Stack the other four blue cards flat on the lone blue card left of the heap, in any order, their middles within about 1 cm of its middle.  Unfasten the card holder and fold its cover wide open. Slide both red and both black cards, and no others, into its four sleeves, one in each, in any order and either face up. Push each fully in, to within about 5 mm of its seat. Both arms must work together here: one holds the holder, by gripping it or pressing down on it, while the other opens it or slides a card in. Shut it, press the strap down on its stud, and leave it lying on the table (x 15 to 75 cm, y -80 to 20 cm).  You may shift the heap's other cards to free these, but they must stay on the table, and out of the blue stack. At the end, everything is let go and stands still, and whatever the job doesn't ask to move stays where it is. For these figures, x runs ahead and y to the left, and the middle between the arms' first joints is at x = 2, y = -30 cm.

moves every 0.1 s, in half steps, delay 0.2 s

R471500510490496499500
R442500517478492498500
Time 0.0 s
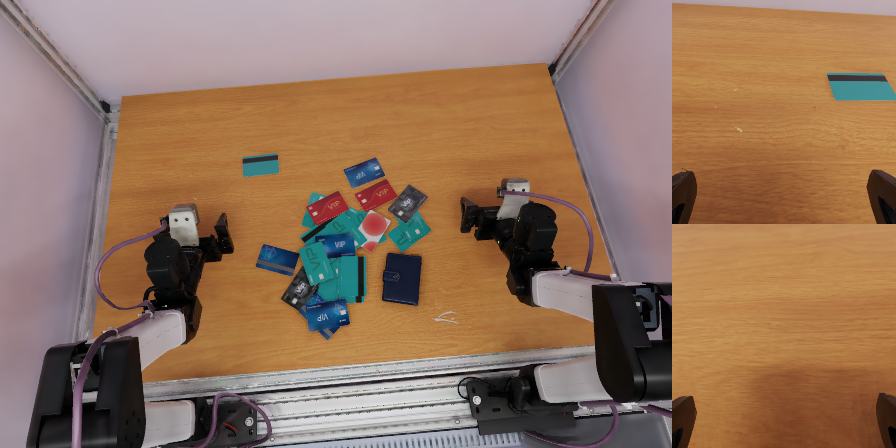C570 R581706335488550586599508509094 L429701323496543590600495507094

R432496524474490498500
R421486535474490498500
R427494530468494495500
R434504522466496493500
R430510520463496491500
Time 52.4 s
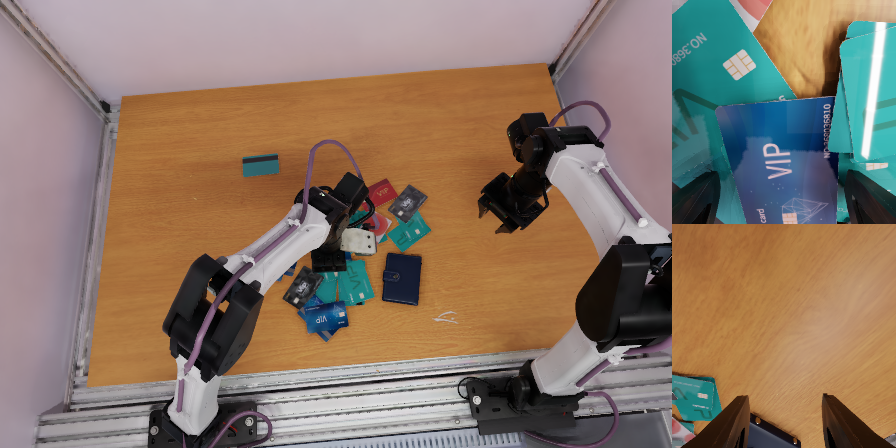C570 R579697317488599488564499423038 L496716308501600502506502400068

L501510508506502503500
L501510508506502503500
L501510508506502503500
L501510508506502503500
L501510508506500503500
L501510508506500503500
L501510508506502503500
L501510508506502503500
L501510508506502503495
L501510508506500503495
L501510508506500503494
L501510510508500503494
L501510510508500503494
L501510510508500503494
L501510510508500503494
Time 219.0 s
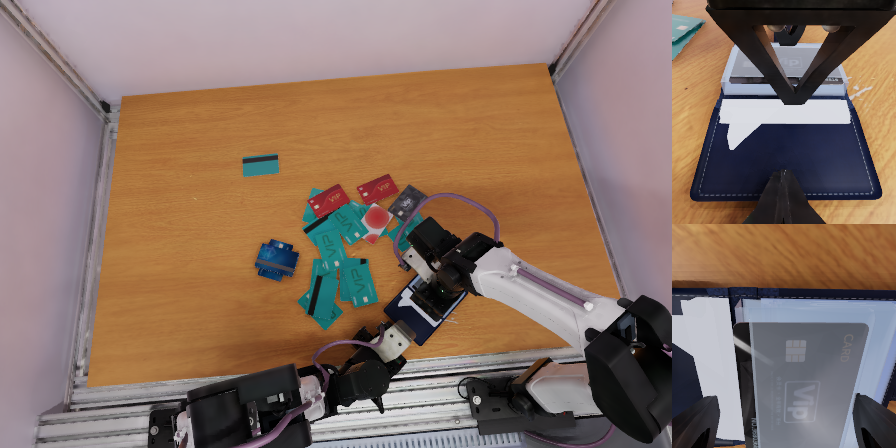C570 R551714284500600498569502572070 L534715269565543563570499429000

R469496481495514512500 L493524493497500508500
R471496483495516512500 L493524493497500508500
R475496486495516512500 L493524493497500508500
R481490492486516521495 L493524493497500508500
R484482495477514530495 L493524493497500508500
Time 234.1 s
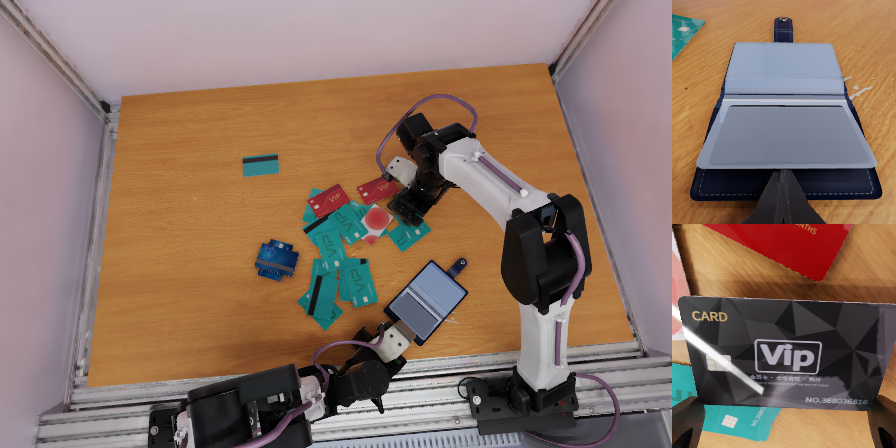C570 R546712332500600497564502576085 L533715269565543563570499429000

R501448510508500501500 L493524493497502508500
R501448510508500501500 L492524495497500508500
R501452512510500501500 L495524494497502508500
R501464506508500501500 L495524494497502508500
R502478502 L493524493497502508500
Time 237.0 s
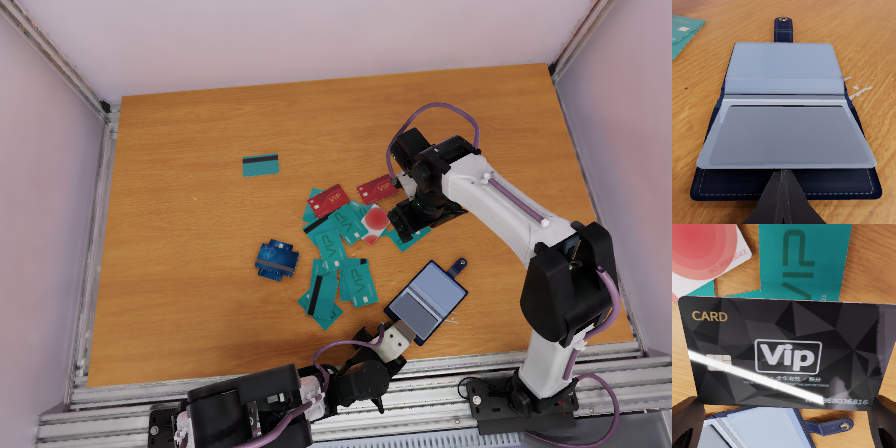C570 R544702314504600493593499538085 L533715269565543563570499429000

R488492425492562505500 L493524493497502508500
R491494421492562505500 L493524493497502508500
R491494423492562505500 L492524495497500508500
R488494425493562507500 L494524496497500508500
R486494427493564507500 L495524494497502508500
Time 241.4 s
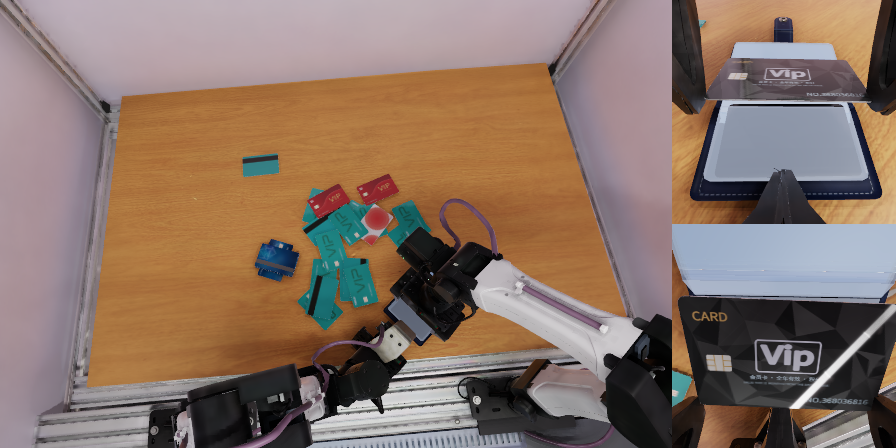C570 R540708273483598485571502430085 L533715269565543563570499429000

R502518502 L493524493497502508500
R502516502 L493524493497502508500
R504516502 L493524493497502508500
R504514500 L492524495497500508500
R504514500 L492524495497500508500
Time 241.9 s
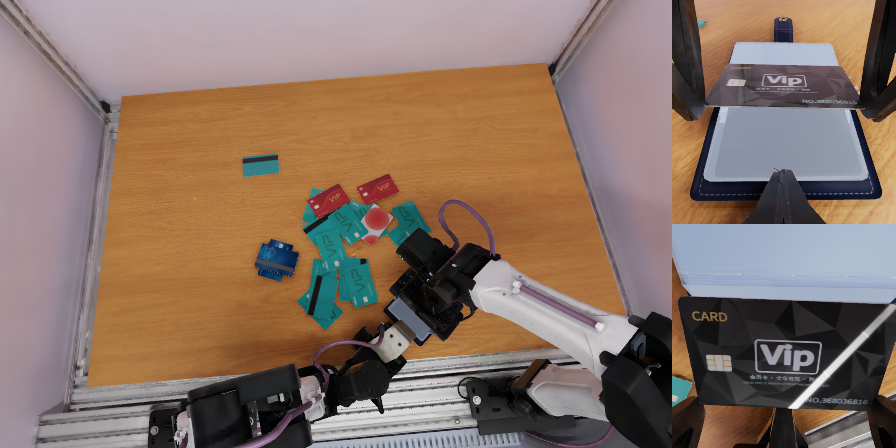C570 R540709274483598486571502430085 L533715269565543563570499429000

R504512500 L494524496497502508500
R504512500 L492524495497502508500
R504510500 L493524493497502508500
R502506502 L493524493497502508500
R502502502 L493524493497500508500
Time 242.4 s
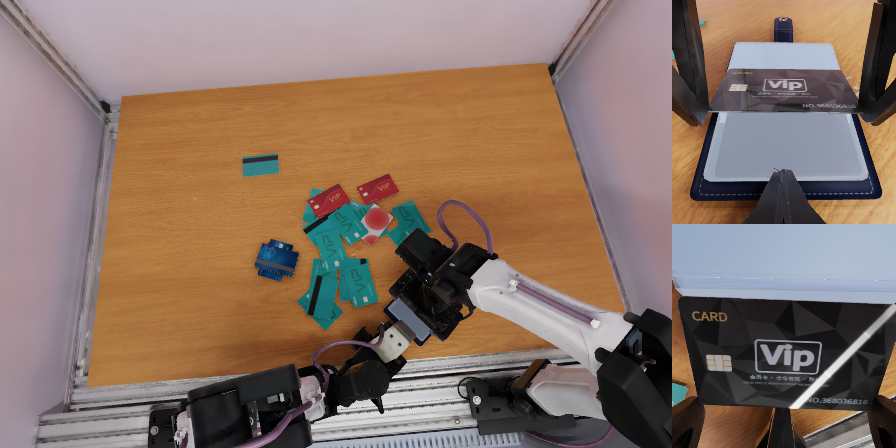C570 R540710274484598485572501430085 L533715269565543563570499429000

L492524495497500508500
L492524495497502508500
L492524495497502508500
L493524493497500508500
R500504502 L493524493497502508500
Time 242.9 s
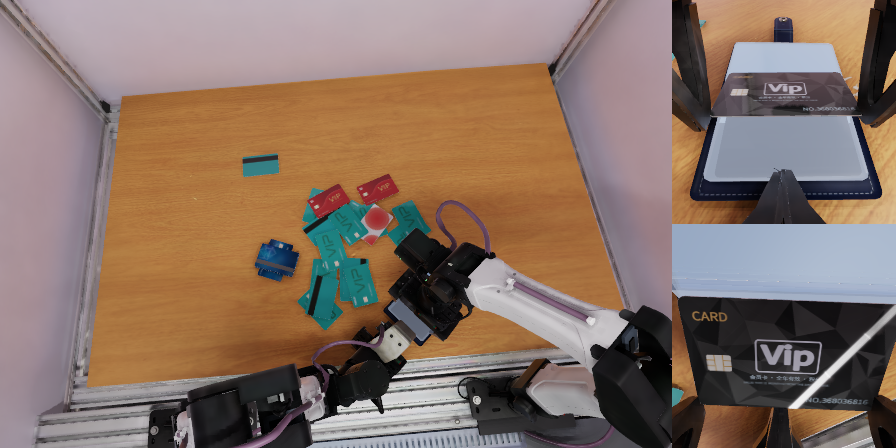C570 R540711273485598484573501432085 L533715269565543563570499429000

R500508502 L492524495497502508500
R500510502 L492524495497500508500
R502508500 L493524493497502508500
R504506500 L493524493497502508500
R504504502 L493524493497502508500
R506502503 L494524496497502508500
R506502504 L494524496497500508500
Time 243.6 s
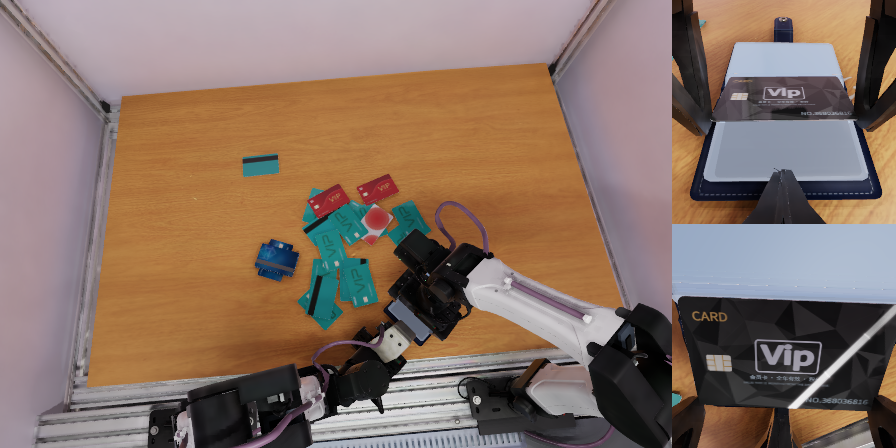C570 R540712274485598484573501432085 L533715269565543563570499429000

R507502507 L493524493497502508500
R507502507 L493524493497502508500
R509504507 L492524495497500508500
R509504507 L492524495497500508500
R509504509 L492524495497502508500
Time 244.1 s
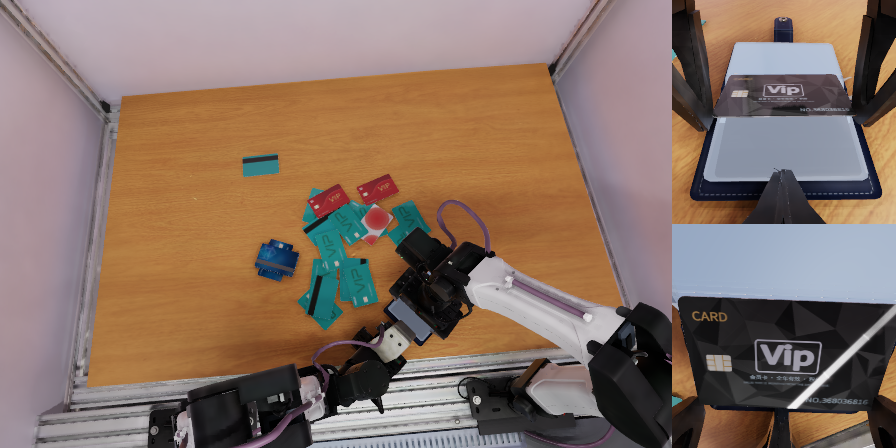C570 R540712274484598484573501432085 L533715269565543563570499429000

R513504511 L493524493497502508500
R513504511 L493524493497502508500
R513504509 L493524493497502508500
R513506509 L492524495497500508500
R513506509504500494500 L494524496497500508500
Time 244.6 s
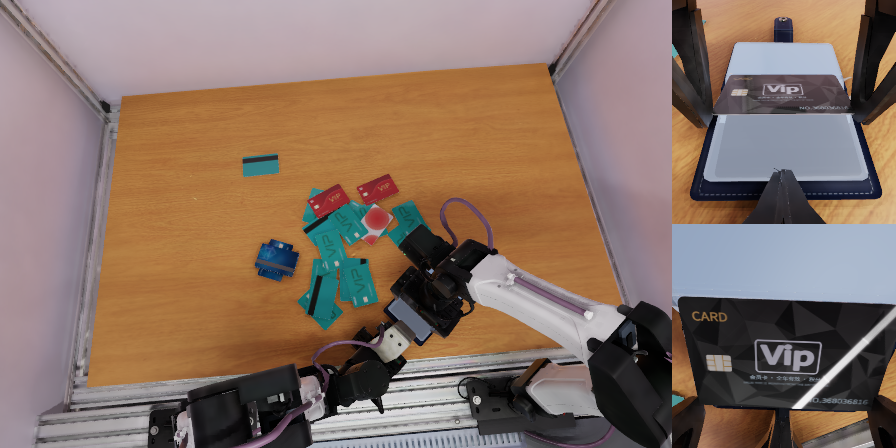C570 R540712275482597483573501432085 L533715269565543563570499429000

R513506509504500494500 L492524495497502508500
R513506509504500494500 L493524493497502508500
R509504507 L492524495497500508500
R506504503 L492524495497500508500
R506502503 L492524495497500508500
R504502500 L493524493497502508500
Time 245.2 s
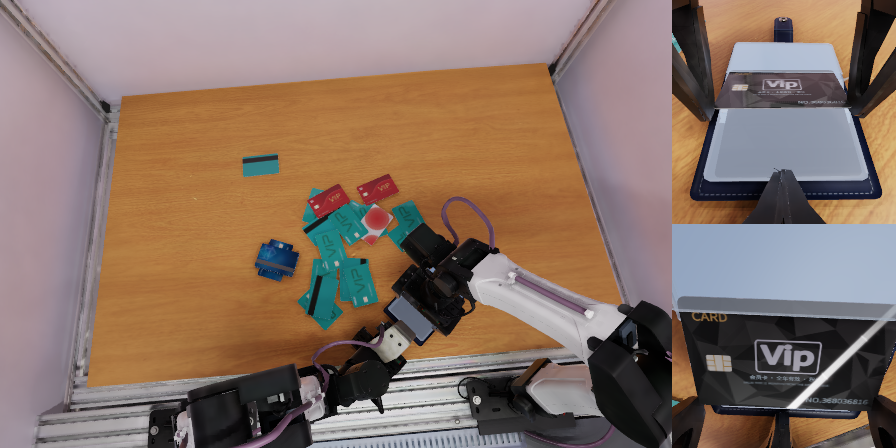C570 R542712276483597484574502432085 L533715269565543563570499429000

L493524493497502508500
L492524495497500508500
L493524493497502508500
L492524495497500508500
R504502502 L493524493497502508500
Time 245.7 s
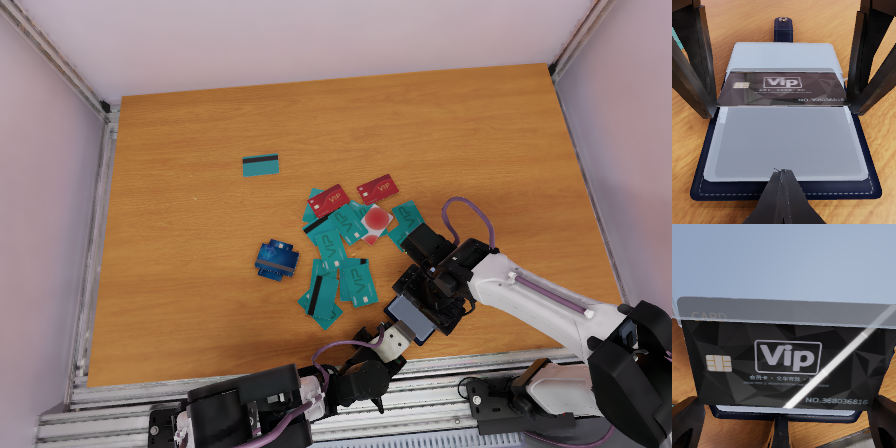C570 R542712276484598485574502432085 L533715269565543563570499429000

R507502507 L492524495497502508500
R511502511 L493524493497502508500
R513502513 L492524495497500508500
R513502513 L492524495497500508500
R513500513 L493524493497502508500
R513500513 L492524495497502508500
R513498513 L493524493497502508500
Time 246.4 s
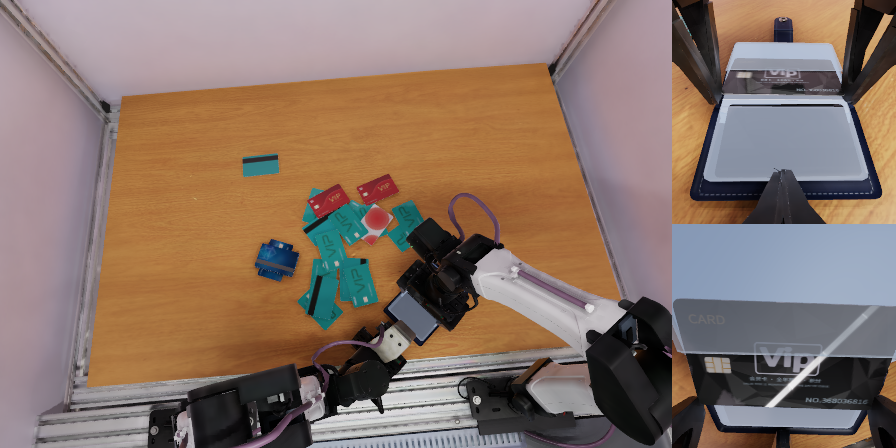C570 R545713279485598486572501430085 L533715269565543563570499429000

R511496513 L492524495497500508500
R509496513 L492524495497500508500
R503494508500494504500 L492524495497502508500
R501492508500494504500 L492524495497502508500
R503494508500494504500 L492524495497500508500
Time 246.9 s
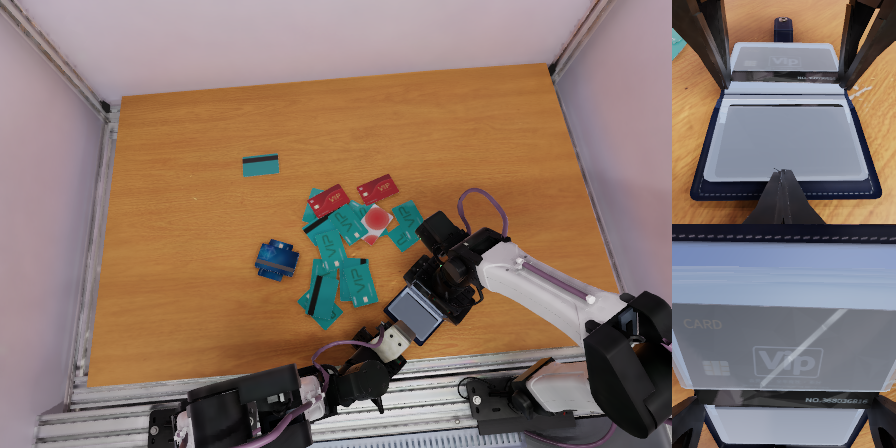C570 R548714281485598486571501430085 L533715269565543563570499429000

R503494510500494502500 L493524493497502508500
R503494510 L493524493497502508500
R505494512 L492524495497500508500
R505494512 L494524496497500508500
R505494512 L492524495497502508500
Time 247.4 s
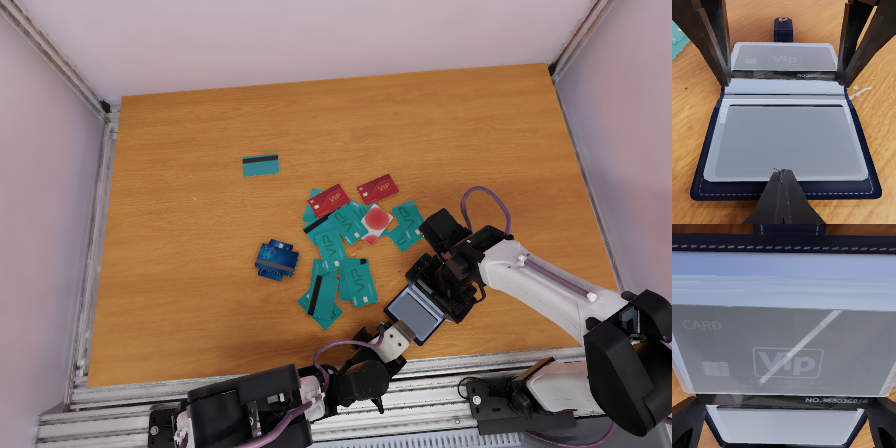C570 R548714282483597485571501430085 L533715269565543563570499429000

R505494512502494498500 L492524495497502508500
R505494512502494498500 L492524495497500508500
R505494512504494498500 L493524493497502508500
R505494512506496499500 L493524493497502508500
R505494512506496499500 L493524493497502508500
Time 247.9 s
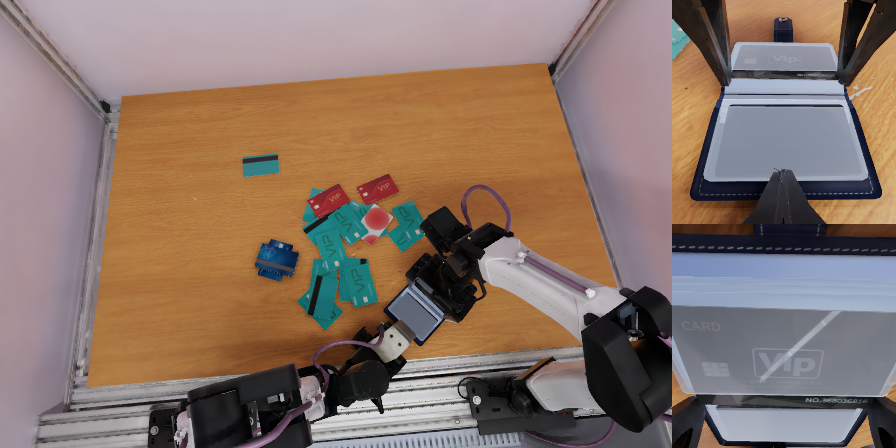C570 R548714282482597483572501431085 L533715269565543563570499429000

R505496512506498499500 L492524495497500508500
R505496512506500497500 L492524495497500508500
R505496512506500497500 L492524495497500508500
R505496512506500497500 L492524495497500508500
R505496512506500497500 L492526495497500508500
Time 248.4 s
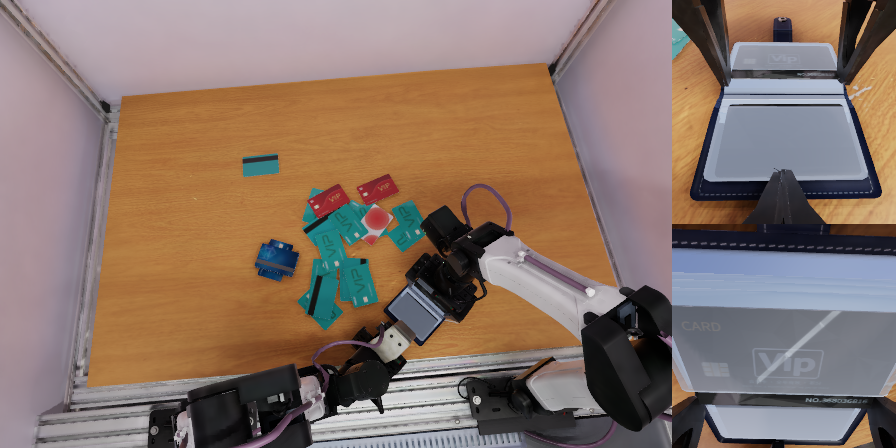C570 R548714282482597482573501432085 L534715269565543563570499429000

R505496510506500497500 L492524495497500508500
R503498510506500497500 L492524495497500508500
R505498510506502497500 L492524495497500508500
R503498510506502497500 L492524495497500508500
R503498510506502497500 L492524495497500508500
R503498510506502497500 L492524495497500508500
R503498510506502497500 L492526495497500508500
R505498508504502496500 L492526495497500508500
R505498508 L492526495497500508500
R503498508 L492524495497500508500
R503500508506502497500 L492524495497500508500
R503500508506502499500 L492526495497500508500
R501500506 L492524495497500508500
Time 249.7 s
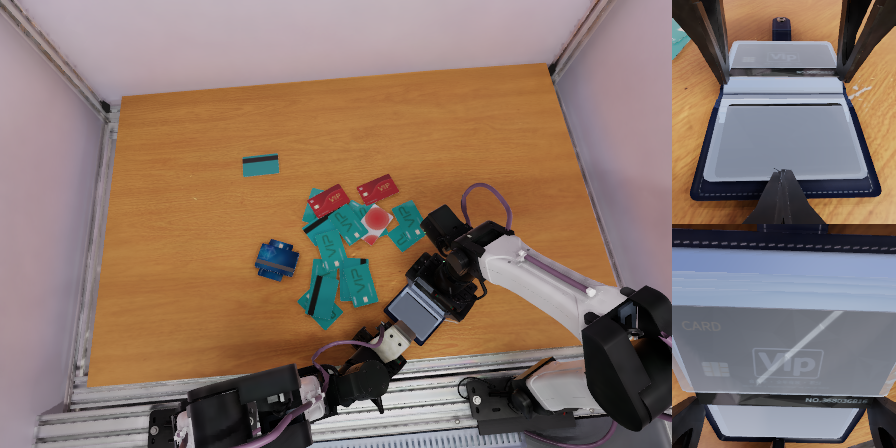C570 R548713282482597482573501432085 L534715269565543563570499429000

R502500500 L492524495497500508500
R502500500504502496514 L492524495497500508500
L492526495497500508500
L492526495497500508500
R483496488497502508494 L492524495497500508500
R474494480491502515495 L492524495497500508500
R472494476488502517500 L492526495497500508500
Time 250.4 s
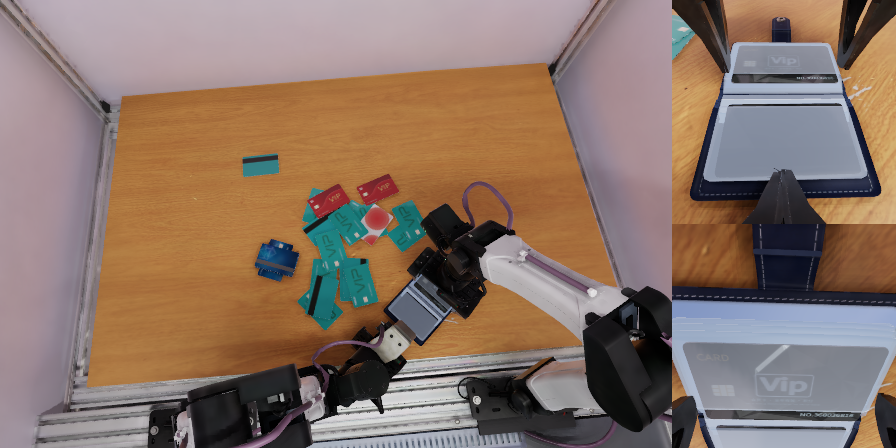C570 R552714285491599489574499433091 L534715269565543563570499429000

R472496476488504517500 L492526495497500508500
R472496476488502517500 L492526495497500508500
R476496478489504515500 L492526495497500508500
R480496478489502513500 L492526495497500508500
R484496481489502509500 L492524495497500508500
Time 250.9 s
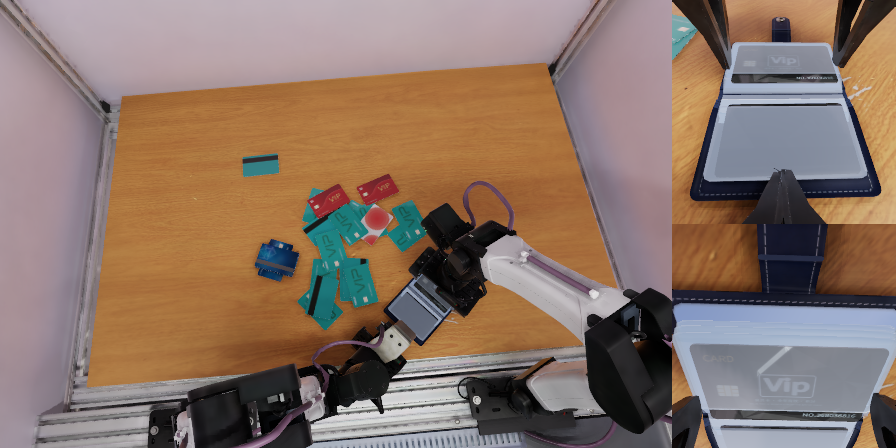C570 R551714285489599489573501432088 L534715269565543563570499429000

R489490483491500507500 L492524495497500508500
R495484488494500503500 L492524495497500508500
R499476490 L492526495497500508500
R501470492 L492524495497500508500
R498474496505456506500 L492524495497500508500
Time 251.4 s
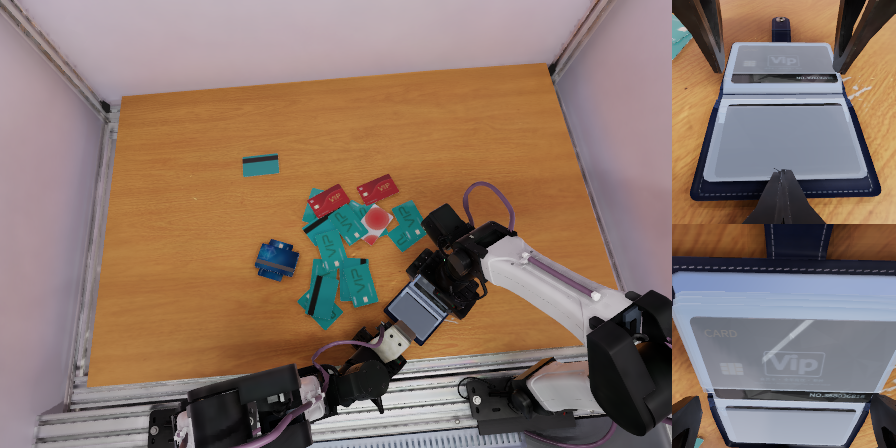C570 R549712283484598486573502431088 L534715269565543563570499429000

R496478502515410513500 L492524495497500508500
R494484503523372518500 L492524495497500508500
R494486505526350522500 L492524495497500508500
R493488507528338524500 L492524495497500508500
R493488507530332525500 L492526495497500508500
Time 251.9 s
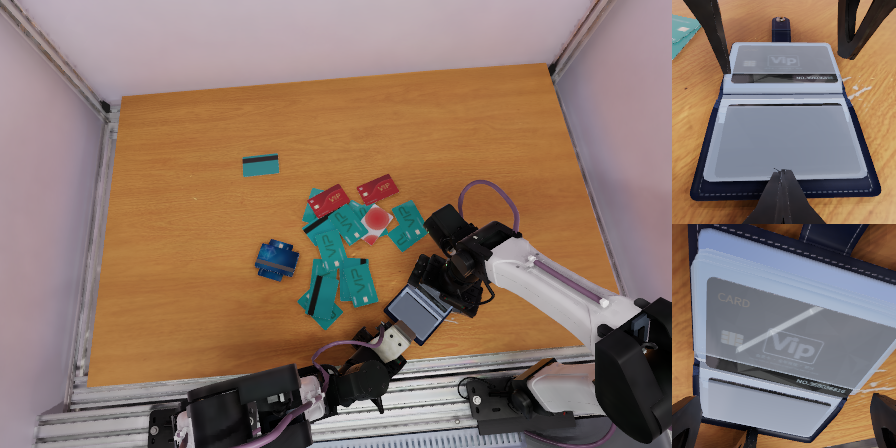C570 R550711282485598485591508459088 L534715269565543563570499429000

R493488507532330527500 L492524495497500508500
R493488509532330527500 L492524495497500508500
R499490516527374512500 L492524495497500508500
R502494520522420500500 L492524495497500508500
R506496525519458492500 L492526495497500508500
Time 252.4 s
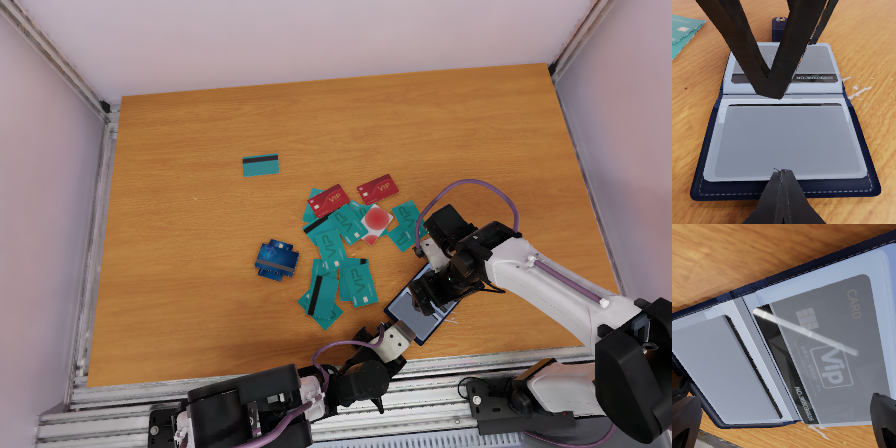C570 R550711282484598486581521555088 L534715269565543563570499429000

R510496527519478488500 L492524495497500508500
R511498531519488486500 L492524495497500508500
R511498533519494484500 L492524495497500508500
R509498531517496485500 L492524495497500508500
R506496527513498489500 L492524495497500508500
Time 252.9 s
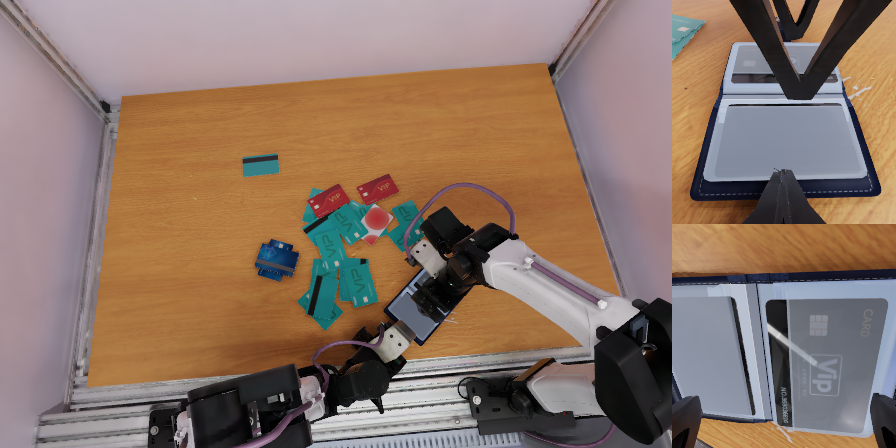C570 R552711283492599490572513568088 L534715269565543563570499429000

R502496524511498493500 L492524495497500508500
R500496520508500497500 L492524495497500508500
R496494520508498499500 L492524495497500508500
R496494518506498499500 L492526495497500508500
R496494518506498499500 L492524495497500508500
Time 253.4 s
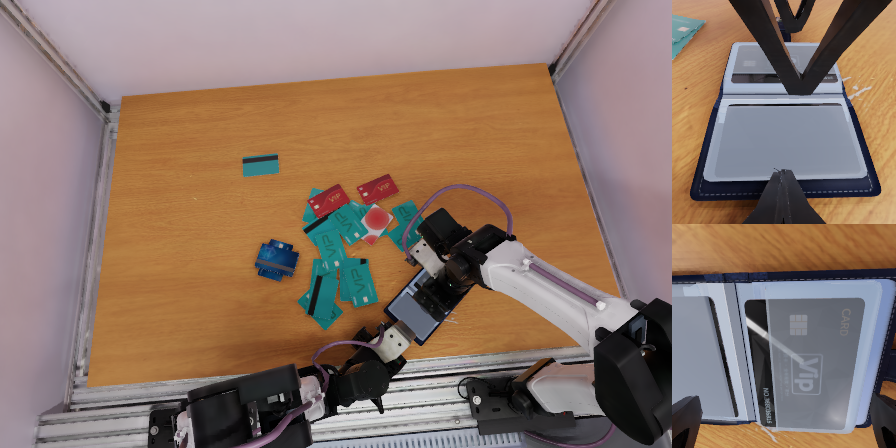C570 R553711284496600493572508569088 L534715269565543563570499429000

R497494516506498499500 L492524495497500508500
R495496514 L492524495497500508500
R497498508 L492524495497500508500
L492524495497500508500
L492524495497500508500
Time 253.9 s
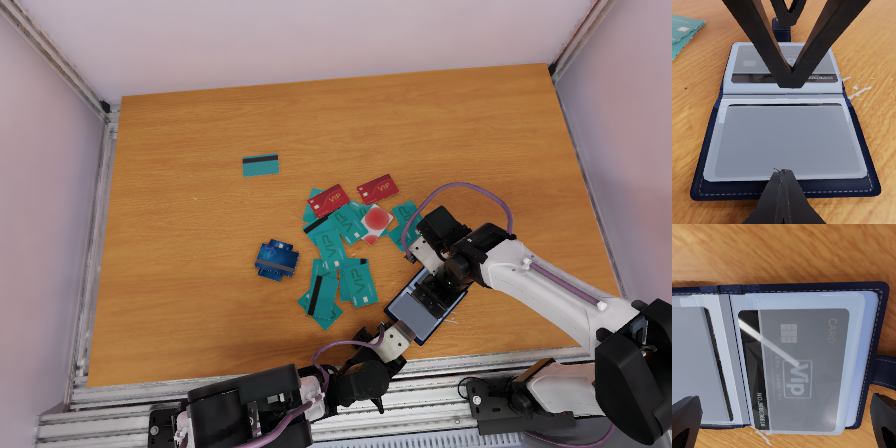C570 R553711286496600496572505569088 L534715269565543563570499429000

L492524495497500508500
L492526495497500508500
R498506500 L492524495497500508500
R494512501 L492524495497500508500
R496514502 L492524495497500508500
R496516500 L492526495497500508500
R498514498 L492526495497500508500
R500514496 L492526495497500508500
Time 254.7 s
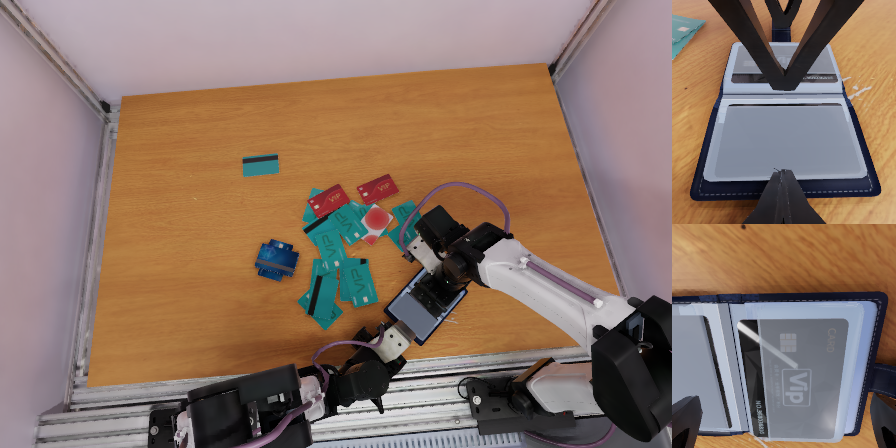C570 R552711287497600497572505570088 L534715269565543563570499429000

R503512494 L492524495497500508500
R505512492 L492524495497500508500
R505512490 L492524495497500508500
R505512490 L492524495497500508500
R507512491 L492524495497500508500
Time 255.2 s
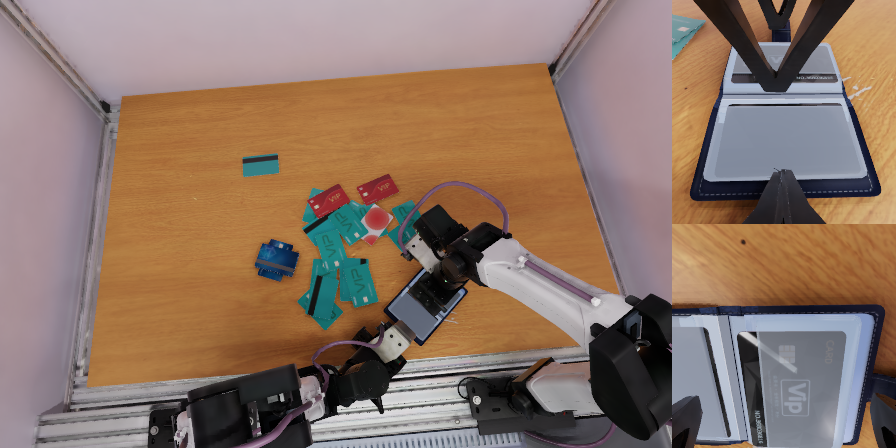C570 R551712288496600498571505570088 L534715269565543563570499429000

R507510491 L492524495497500508500
R505508490 L492524495497500508500
R505508490 L492524495497500508500
R505506490 L492524495497500508500
R504504494 L492526495497500508500
L492524495497500508500
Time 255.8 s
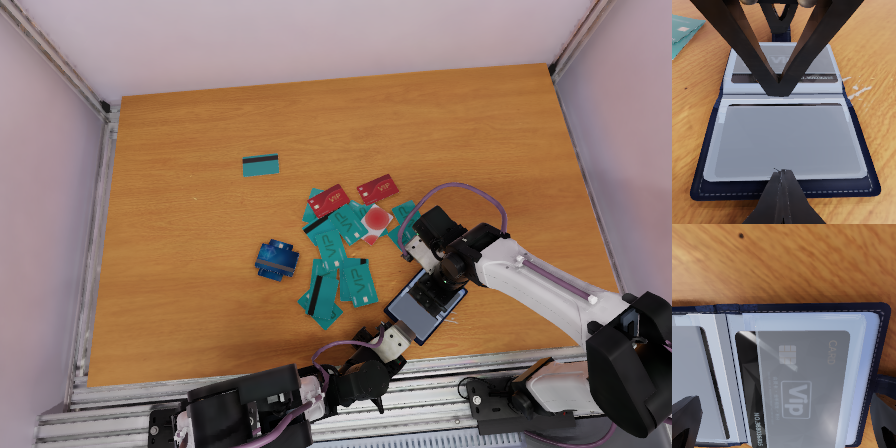C570 R552713287497600497571505570088 L534715269565543563570499429000

L492524495497500508500
L492524495497500508500
R500504498 L492524495497500508500
R502508496 L492524495497500508500
R502508498 L492524495497500508500
R500504500 L492524495497500508500
L492524495497500508500
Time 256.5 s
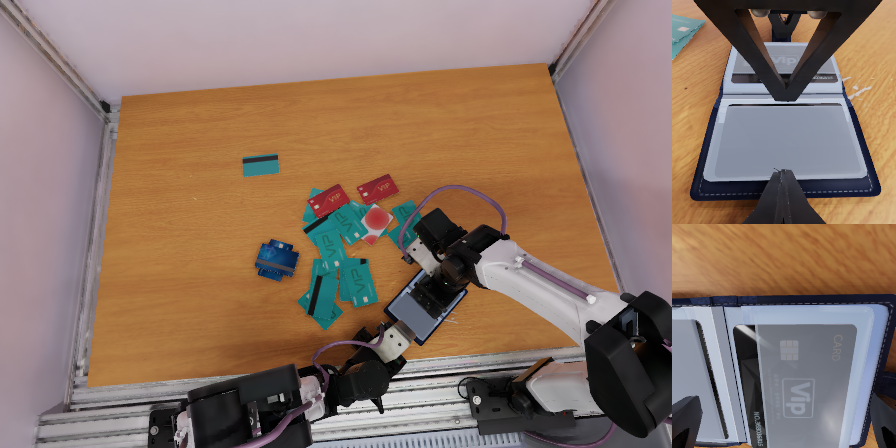C570 R552714286497600496572505570088 L534715269565543563570499429000

L492524495497500508500
L492524495497500508500
L492524495497500508500
L492524495497500508500
L492524495497500508500
L492524495497500508500
L492524495497500508500
L492524495497500508500
L492524495497500508500
L492524495497500508500
R498500500 L492524495497500508500
R498500498 L492524495497500508500
R496500498 L492524495497500508500
R494500496 L492524495497500508500
R493500493 L492526495497500508500
R493500493 L492524495497500508500
R493500493 L492524495497500508500
R493500491 L492524495497500508500
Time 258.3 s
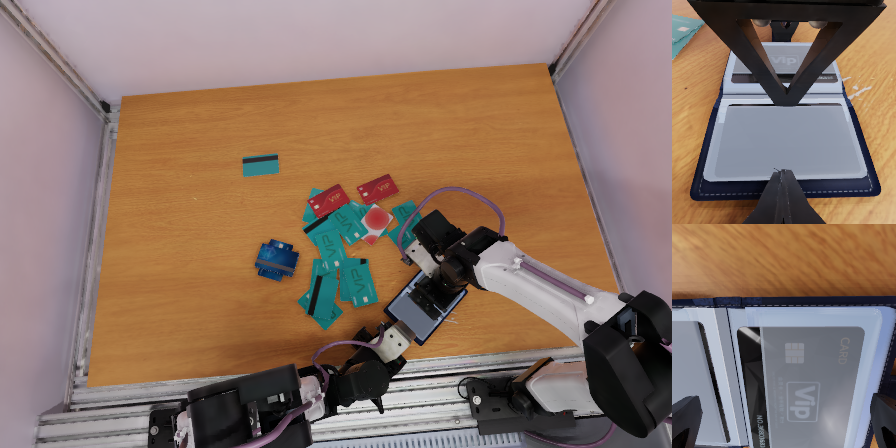C570 R552714286497600496571505570088 L534715269565543563570499429000

R493500491 L492524495497500508500
R493500489 L492524495497500508500
R495500492 L492524495497500508500
R497500494 L492524495497500508500
R498500496 L492524495497500508500
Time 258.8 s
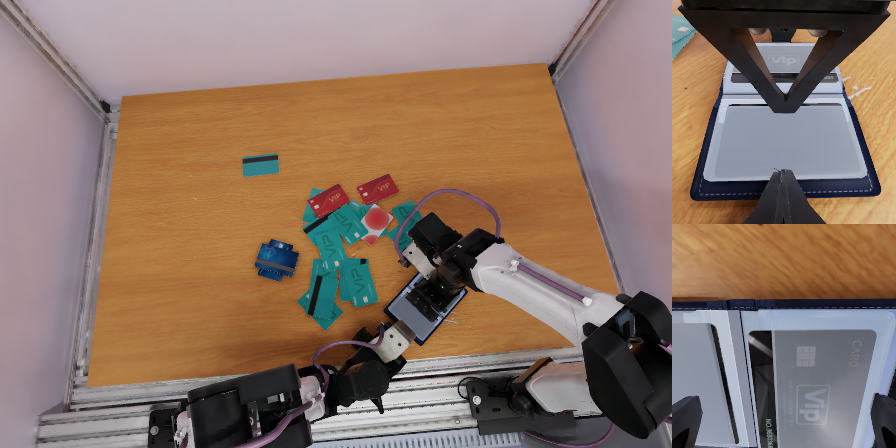C570 R550714285497600496571505570088 L534715269565543563570499429000

R500500496 L492524495497500508500
R500500496 L492524495497500508500
R500500496 L492524495497500508500
L492524495497500508500
R500500496 L492526495497500508500
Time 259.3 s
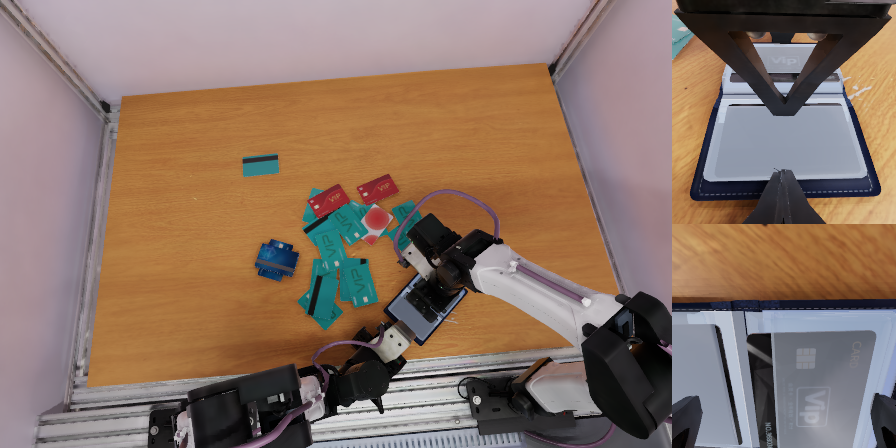C570 R550714285497600497571505570088 L534715269565543563570499429000

R500498496 L492524495497500508500
L492524495497500508500
L492524495497500508500
L492524495497500508500
R502498496 L492524495497500508500
R500500496498500502495 L492524495497500508500
R499500494498500502495 L492526495497500508500
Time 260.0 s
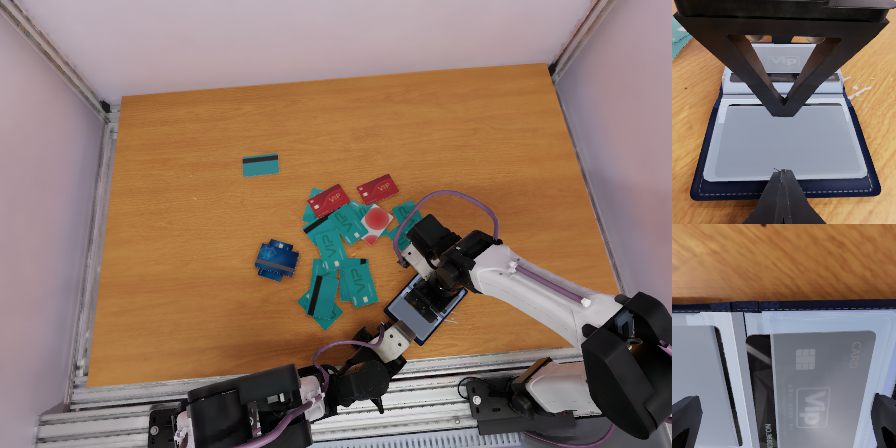C570 R550714285497600497572504570088 L534715269565543563570499429000

R493500491498500504494 L492526495497500508500
R489500487496500504494 L492524495497500508500
R485500485496500506494 L492524495497500508500
R481500482493500507494 L492524495497500508500
R481498482493500507494 L492524495497500508500
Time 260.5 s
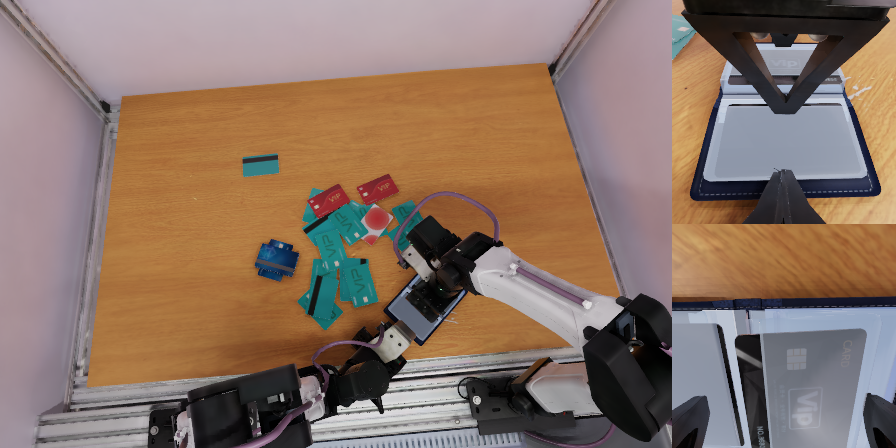C570 R550714284497600497572504570078 L534715269565543563570499429000

R481498482491500507500 L492524495497500508500
R481498482491500507500 L492524495497500508500
R481498482491500509500 L492524495497500508500
R485490485482500519495 L492526495497500508500
R487480487472500528495 L492524495497500508500
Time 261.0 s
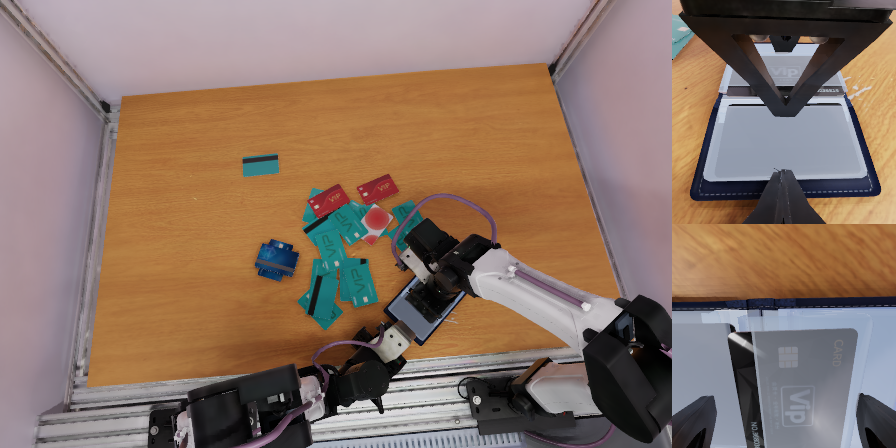C570 R549714283497600497572504569073 L534715269565543563570499429000

R489472489463498539494 L492524495497500508500
R485466487456496544494 L492524495497500508500
R487462487454492544494 L492524495497500508500
R485464487454488544494 L492524495497500508500
R485464487456488544494 L492524495497500508500
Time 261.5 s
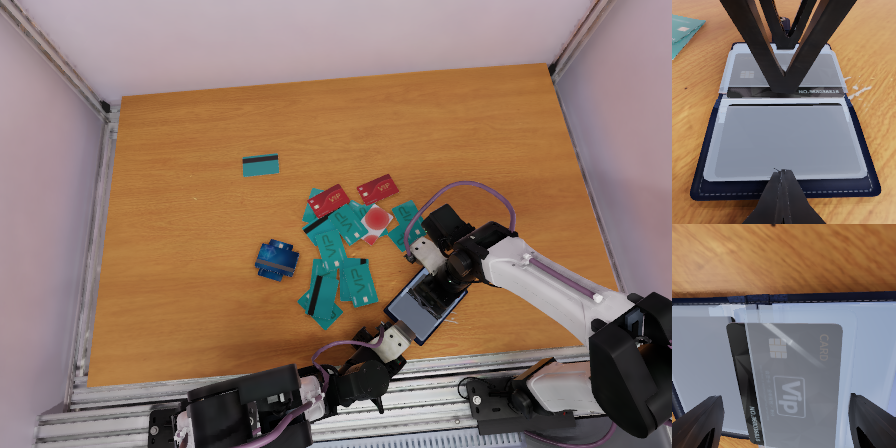C570 R550712284481597484573525564063 L533715269565543563570499429000

R483464487458488547494 L492526495497500508500
R481462484458490549494 L492524495497500508500
R479460484458492551494 L492524495497500508500
R477460482456492550494 L492526495497500508500
R476460480455494552494 L492524495497500508500
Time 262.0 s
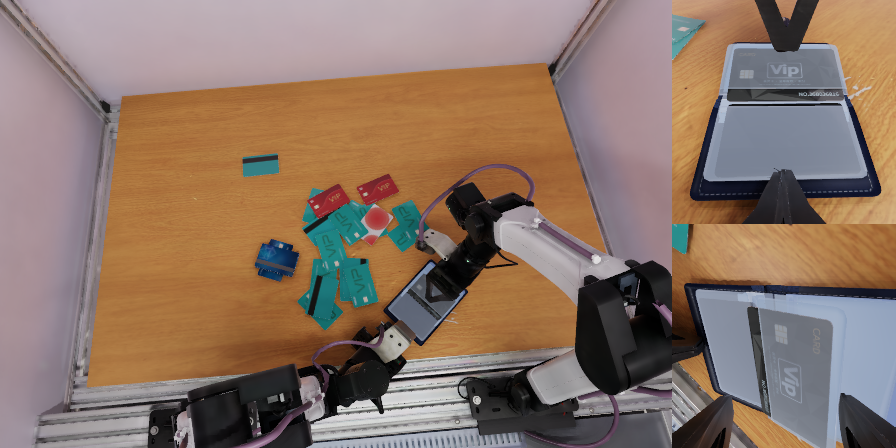C570 R551709285465587466565549558054 L533715269565543563570499429000

R472460478464494541494 L492524495497500508500
R468458473473498534494 L492524495497500508500
R461454467480498526494 L492524495497500508500
R453452460480500524494 L492524495497500508500
R446454451480502522494 L492524495497502508500
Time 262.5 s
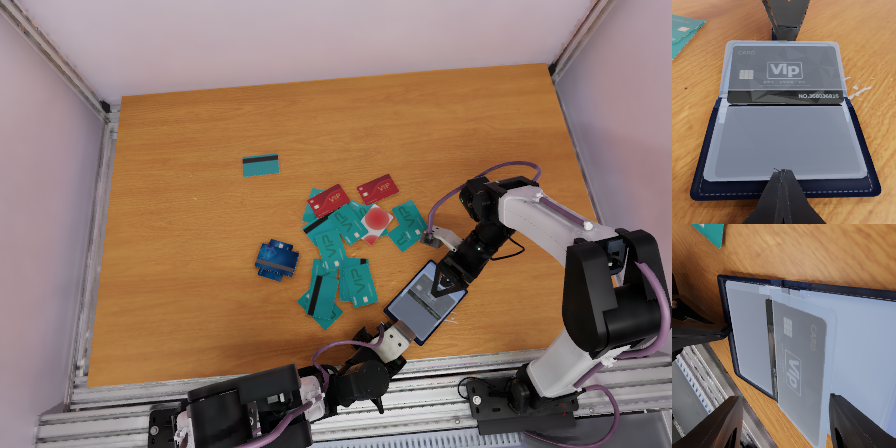C570 R552708286455577454556564553044 L533715269565543563570499429000

R441456445480502522494 L492524495497500508500
R440462447478504522494 L492524495497500508500
R442474447476504522494 L494526496497500508500
R442482447474504522494 L494524497495502508500
R440486447474504524494 L496524498495502508500
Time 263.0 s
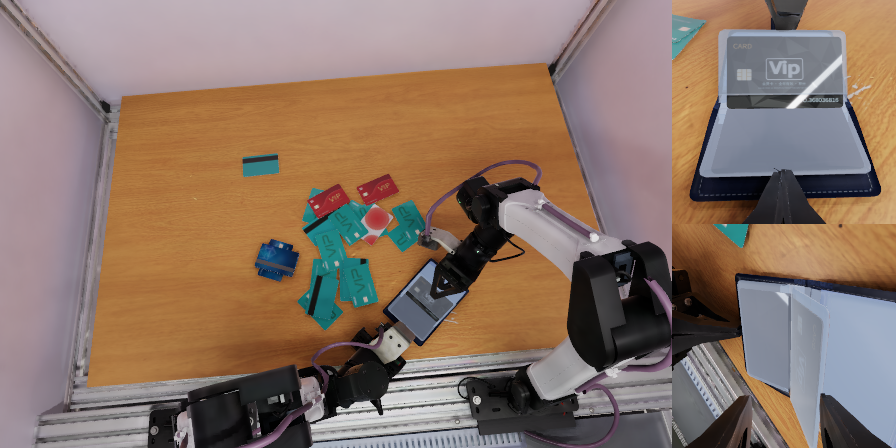C570 R550704284455578456555563555033 L533715269565543563570499429000

R441488445474504524494 L496524498495502508500
R441494445474504524495 L496524498495502508500
R441500445474502522500 L496524500495502508500
R444502451474502522500 L496524498495502508500
R446504453474502522500 L496524500495502508500
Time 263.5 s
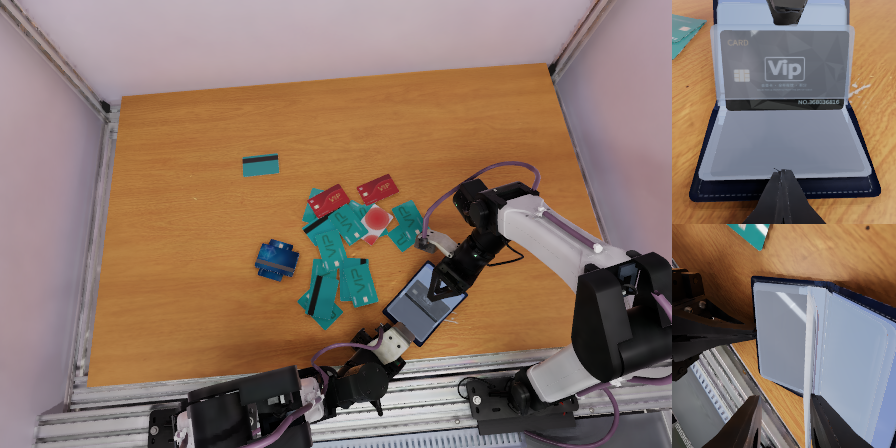C570 R547702282454578457555563555025 L533715269565543563570499429000

R448504453472500524500 L496524498495502508500
R450504454472500524500 L496524498495502508500
R450504454472498524500 L496524500495502508500
R450504454472498524500 L496524500495502508500
R450504454472498524500 L496524500495502508500
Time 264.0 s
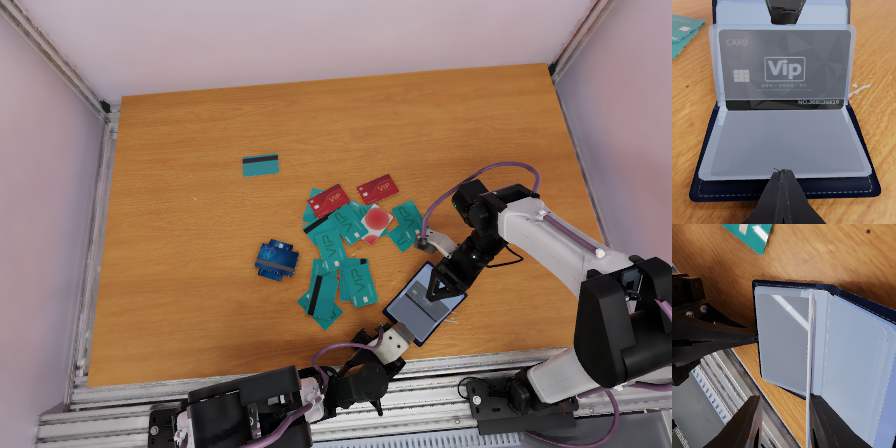C570 R547702282454578458556562555025 L533715269565543563570499429000

R450504454472498524500 L496524500495502508500
R450504454472498524500 L496524498495502508500
R450504452472498524500 L496524498495502508500
R450504452472498524500 L496524500495502508500
R450504454472498524500 L496524500495502508500
R450504454472498524500 L496524500495502508500
R450504454472498524500 L496524498495502508500
R500500500500500500500 L496524498495502508500
L496524500495502508500
R506498501 L496524500495502508500
R504498500 L496524498495502508500
L496524500495502508500
R504498500490498505500 L496524500495502508500
R504498500483496509500 L496524500495502508500
R502500498479496514500 L496524498495502508500
R500498498474496520500 L496524498495502508500
R497498494476496522500 L496524500495502508500
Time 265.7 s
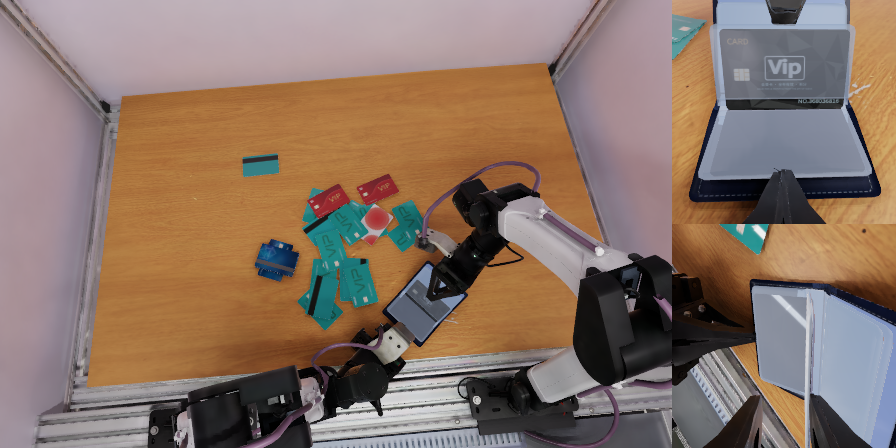C570 R548703282454577456556564553025 L533715269565543563570499429000

R495496492478496520500 L496524500495502508500
R489494487483496517500 L496524498495502508500
R487494485485496513500 L496524498495502508500
R485494485487496511500 L496524500495502508500
R485494485487496511500 L496524500495502508500
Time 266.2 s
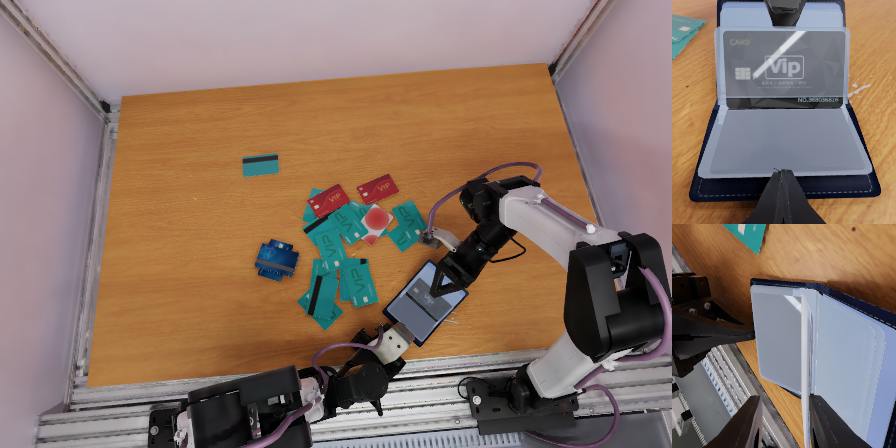C570 R549704284449572452552570549025 L533715269565543563570499429000

R485494485487496511500 L496524500495502508500
R485494485487496511500 L496524498495502508500
R485494485487498511500 L496524498495502508500
R485494485487498509500 L496524500495502508500
R485496487487498509500 L496524500495502508500
R485496487487498509500 L496524500495502508500
